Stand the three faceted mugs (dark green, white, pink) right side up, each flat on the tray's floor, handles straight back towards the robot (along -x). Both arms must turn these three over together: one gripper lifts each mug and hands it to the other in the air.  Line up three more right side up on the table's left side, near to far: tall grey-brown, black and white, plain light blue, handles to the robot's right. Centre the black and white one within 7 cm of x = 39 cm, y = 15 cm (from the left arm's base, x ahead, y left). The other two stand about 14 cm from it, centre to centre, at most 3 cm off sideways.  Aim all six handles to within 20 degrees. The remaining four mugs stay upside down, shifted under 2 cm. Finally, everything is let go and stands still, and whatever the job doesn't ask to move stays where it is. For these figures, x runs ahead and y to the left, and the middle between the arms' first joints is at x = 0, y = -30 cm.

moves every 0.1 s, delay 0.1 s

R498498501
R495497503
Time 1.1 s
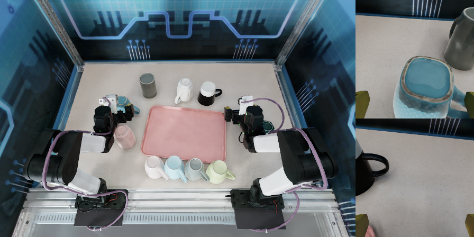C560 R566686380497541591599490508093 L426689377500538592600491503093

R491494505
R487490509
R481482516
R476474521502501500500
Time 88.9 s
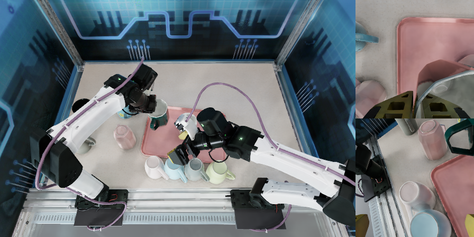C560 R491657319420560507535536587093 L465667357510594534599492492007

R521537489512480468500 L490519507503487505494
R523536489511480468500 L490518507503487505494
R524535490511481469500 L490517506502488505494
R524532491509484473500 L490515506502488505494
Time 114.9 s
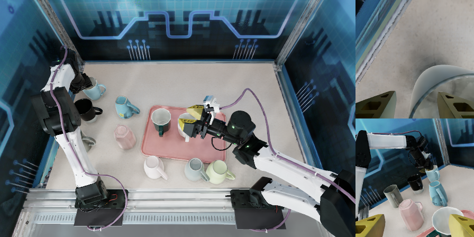C560 R502639340409500541539532586061 L376694402478593530581500558040

L502483494
L503479493
L504476492497500500500
L505469492
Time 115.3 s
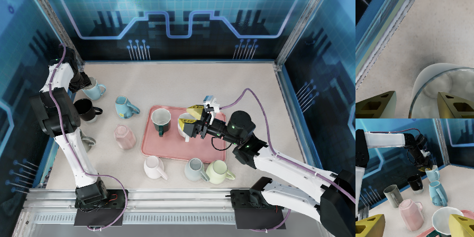C560 R502639340409500541539532586061 L377690402478592531581500559040

L506464490
L514460482497500499500
L521460474496500499500
L528466468496499499500
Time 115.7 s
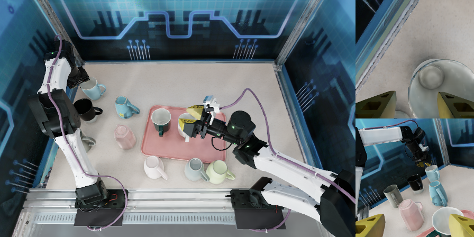C560 R502639340409500541539532586061 L379680400477592533581500559040

L532474465495499500500
L533487461493498500540
L531497460492498500540
L530501460492498500533
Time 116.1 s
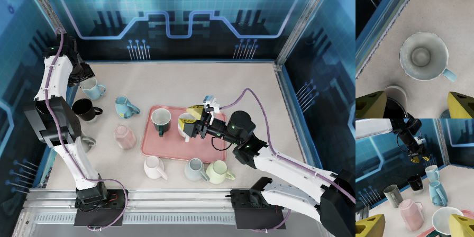C560 R502639340409500541539532586061 L389668393476591535581499558070

L529501460493497500514
L529499461495497500507
L528499461496497501500
L527501461496497501500
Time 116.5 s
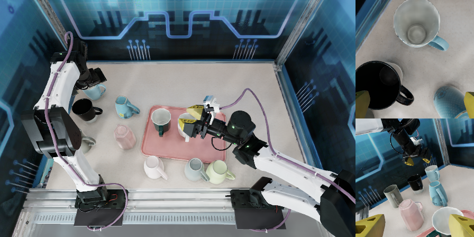C560 R502639340409500541539532586061 L400666383476591534581500559093

L527502463496497501500
L526504463496497501500
L526505462496497502500
L525506461496497502500
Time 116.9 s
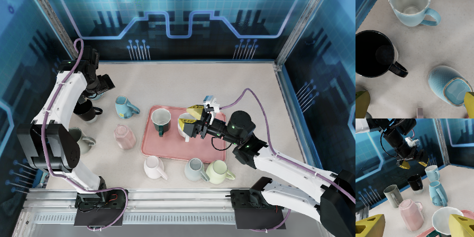C560 R502639340409500541539532586061 L411664373475590535581500559093

L524506461497497502500
L522507459496497502500
L521509459496497503500
L521510459496497503500
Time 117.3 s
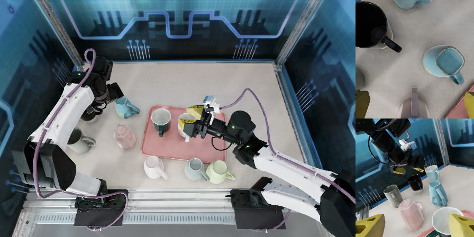C560 R502639340409500541539532586061 L422664362475589538582498558093

L520512458496497503500
L518514457496497504500
L516515457496497504500
L514518459497497504500
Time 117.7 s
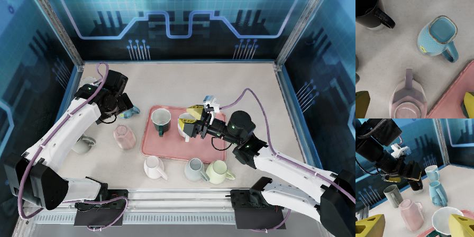C560 R502639340409500541539532586061 L433666350477588542583495556093

L511518462497497505500
L504516470496496505500
L500514476496496505500
L498514478496496506500
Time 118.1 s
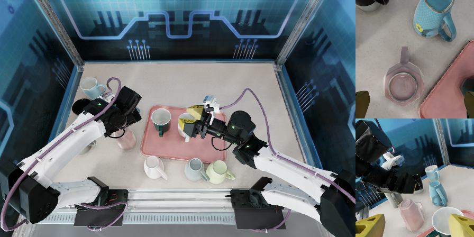C560 R502639340409500541539532586061 L439669342478587544583493555093

L498515478496497506500
L497513480495498506500
L494511484495498506500
L493509486495498506500
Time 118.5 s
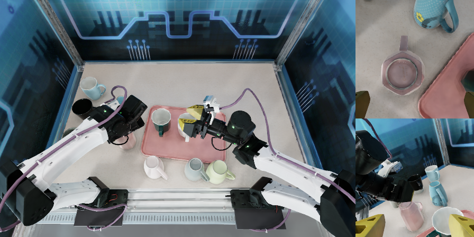C560 R502639340409500541539532586061 L442672338478587544583493556093

L493510486495498507500
L493510485495499507500
L493511485495499507500
L492510486495499507500
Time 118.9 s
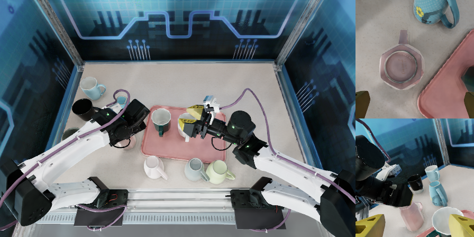C560 R502639340409500541539532586061 L444674336478587544582492556093

L491507489496499507500
L490506491496499507500
L489505492495499507500
L489505493495499507500
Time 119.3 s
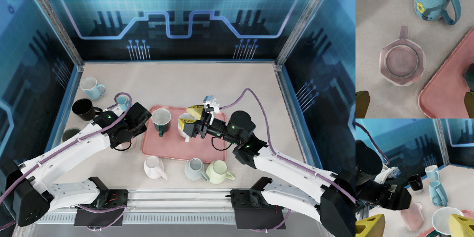C560 R502639340409500541539532586061 L444675335478587545582492556093

L490505493495500507500
L490505493495500507500
L490505493495500507500
L492505494495500506500
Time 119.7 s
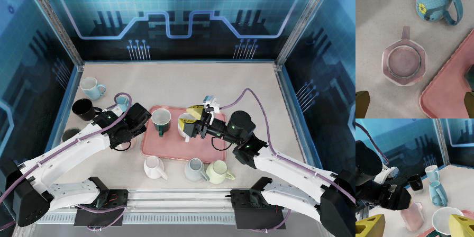C560 R502639340409500541539532586061 L443675334477587544582493557093

L494505496496500505500
L497504498497500503500
L499502499
hold
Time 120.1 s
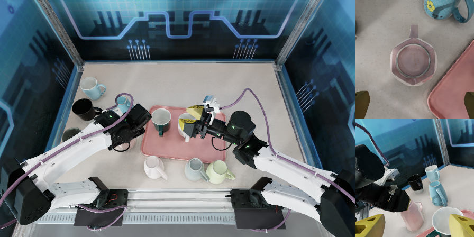C560 R502639340409500541539532586061 L442676333473587541582499557093

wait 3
L499504503
L498509505
L496519507
L495525511
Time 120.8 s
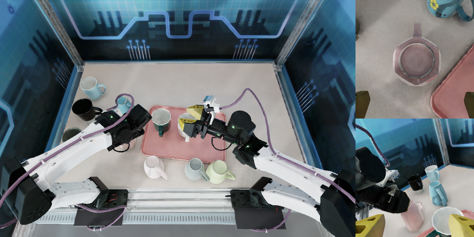C560 R502639340409500541539532586061 L440677332471587539582502557093

L496529516503502498500
L499529521504503496500
L501526523505504495500
L504523524505504495500
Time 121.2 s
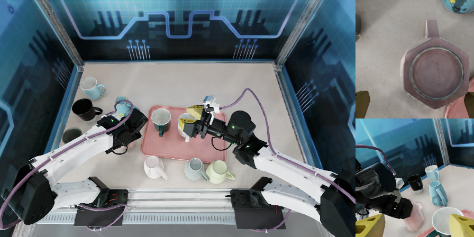C560 R502639340409500541539532586061 L435687333468587537581505558093

L505519521504504495500
L505517518503503495500
L505513516503503495500
L506511513503503495500
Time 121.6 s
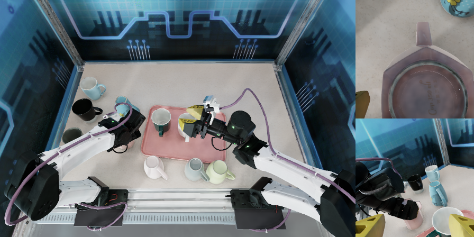C560 R502639340409500541539532586061 L434693337468587538581504558093

L507507511502503495500
L508504509502502495500
L509502508502502495500
L509502507502502495500
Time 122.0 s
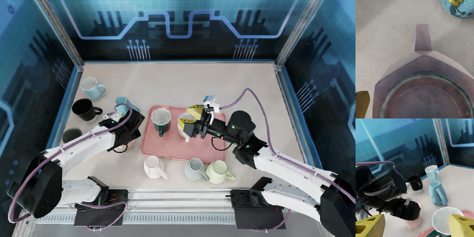C560 R502639340409500541539532586061 L433695338468587538582505557093

L509501507502502495460
L509501507502502495460
L507501505502502496478
L506501505502501496477
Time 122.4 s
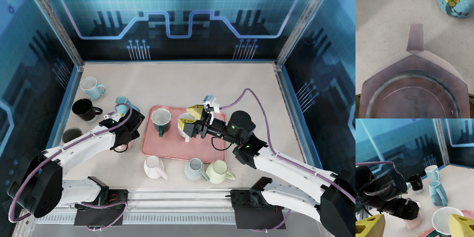C560 R502639340409500541539532586061 L434695339469587539582503557077

L506501504502501496477
L505501503502500496490
L505496503502500496490
L505491503501500496490
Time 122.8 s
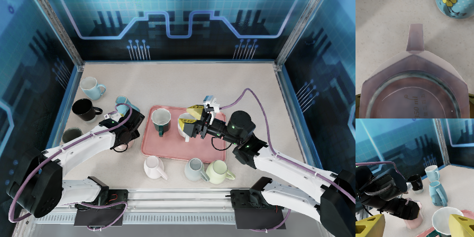C560 R502639340409500541539532586061 L434695339470587540583503556077

L505476503502500496490
L505461503502500496490
L505456503502500497490
L502446502503499497490
L500443497503499497490
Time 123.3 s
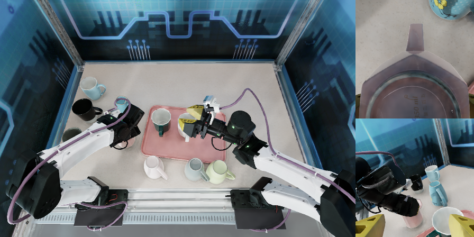C560 R502639340409500541539532586061 L436690340474588539583501555077

L498443493502499497490
L499442486501498493490
L501444480499498490490
L502448477498498488490
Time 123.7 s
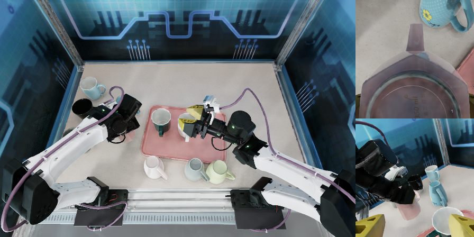C560 R502639340409500541539532586061 L438676340479590539584496554077

L507449479498498483490
L513449481497498479490
L511459485498498483490
L517461491498499481490
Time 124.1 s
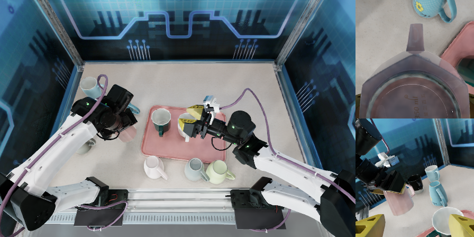C560 R502639340409500541539532586061 L441664336493593535583486555077

L521462495497499478490
L527459502497499474490
L533460508497500472490
L535465509495502472490
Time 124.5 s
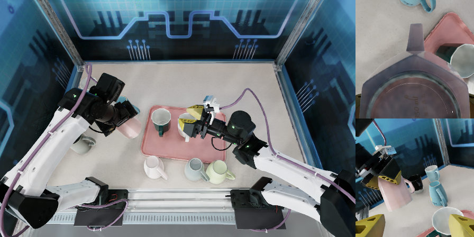C560 R502639340409500541539532586061 L447656336511594532578472556077

L536467508494502471490
L536469507493503470490
L537469507493503469490
L537472508493504469490
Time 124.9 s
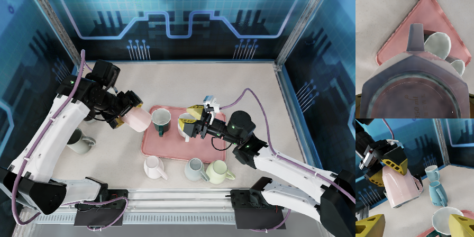C560 R502639340409500541539532586061 L455651341533591525570459558077

L538474510493504469490
L539476513493504468490
L540476517494504467490
L540476520495504467490
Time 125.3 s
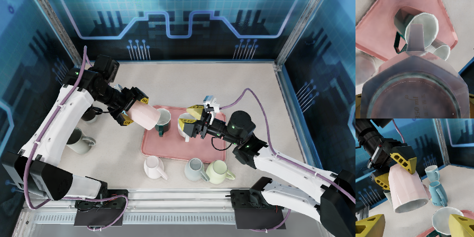C560 R502639340409500541539532586061 L462652344553584512561453564077

L540476520495505466490
L538477519494505467490
L534478516494505468490
L528477511496504473490
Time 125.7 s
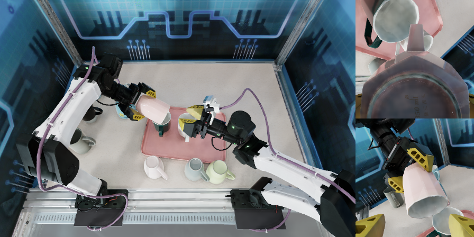C560 R502639340409500541539532586061 L471653350571570503550446568077

L525477508496504475490
L522478505496504477490
L519481504495504479490
L517483504495504481490
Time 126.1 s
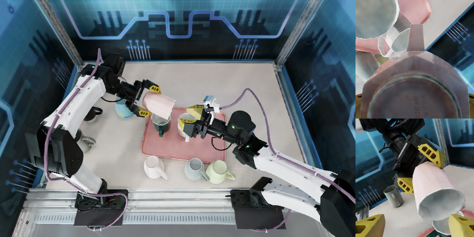C560 R502639340409500541539532586061 L476653354581558499542442570077

L514481502496503483490
L514481501497503483490
L514480501496504482490
L514482501496504482490
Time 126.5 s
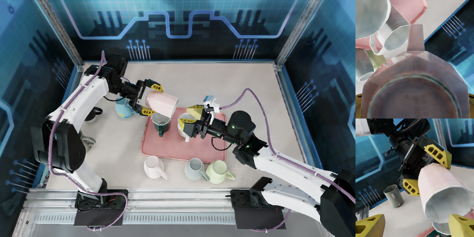C560 R502639340409500541539532586061 L479654356585552497538441571077

L511482500497503485490
L509480498498503487490
L507478497499503488490
L507478497499503489490
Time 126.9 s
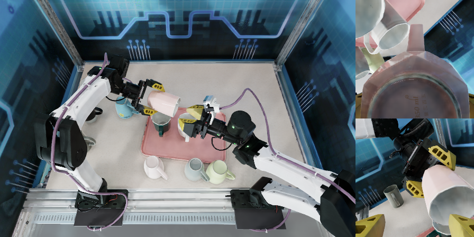C560 R502639340409500541539532586061 L480655357588548495536441572077

L506479497499503490490
L506479497499503490490
L506480497499502491490
L505482498500502492490
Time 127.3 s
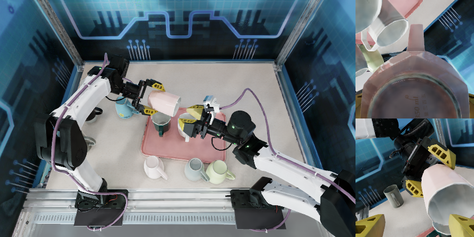C560 R502639340409500541539532586061 L481654356589545494535441573077

L504484499501502494490
L503487499502501495490
L502491500501501497490
L500497499
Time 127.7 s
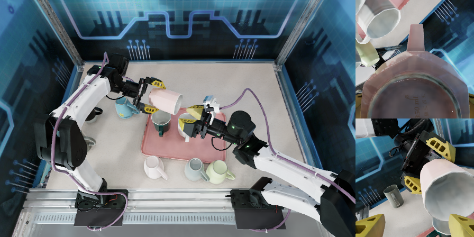C560 R502639340409500541539532586061 L482650356592539492532439572077

hold
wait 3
R495501504
R490502507
R483504515501498499500
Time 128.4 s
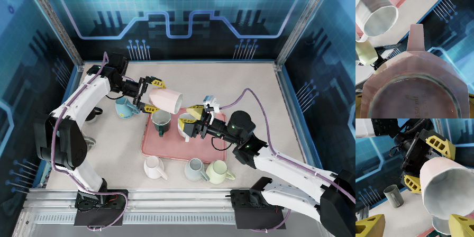C560 R502639340409501541539532586061 L482649356592538492532439572077

R478503519502497498500
R482500514503497499500
R483496509504497500500
R483495505504497501500
